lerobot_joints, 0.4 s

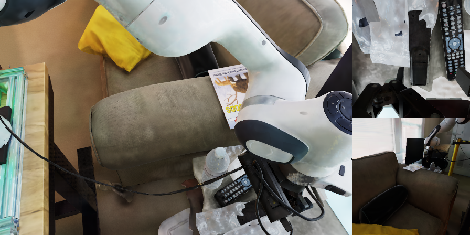R joints -11 60 -18 -76 26 135 -41, 668 -311 150, 4 1 -100, -6 100 0, 74. Camera 381 -440 763, 15 54 -82, 96 -27 0
{"j1.pos": -11.4, "j2.pos": 60.4, "j3.pos": -18.4, "j4.pos": -76.2, "j5.pos": 25.8, "j6.pos": 135.4, "j7.pos": -41.4, "grip.pos": 85}

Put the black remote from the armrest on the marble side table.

{"j1.pos": -11.5, "j2.pos": 60.5, "j3.pos": -18.3, "j4.pos": -76.1, "j5.pos": 26.0, "j6.pos": 135.9, "j7.pos": -41.7, "grip.pos": 85}
